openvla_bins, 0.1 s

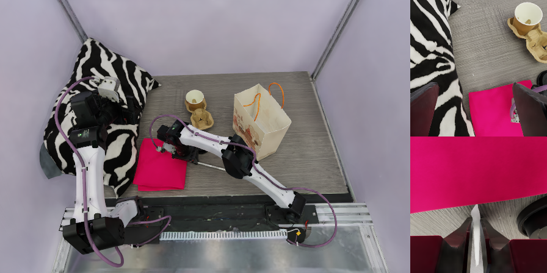R -48 112 1021, 10 50 86, 28 -85 45, 9. L -286 -106 814, 24 -58 78, 97 20 -16, 86. Camera 952, -3 -50 -87

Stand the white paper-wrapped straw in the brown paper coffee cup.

128 125 120 125 128 128 15 128 128 128 128 128 128 255
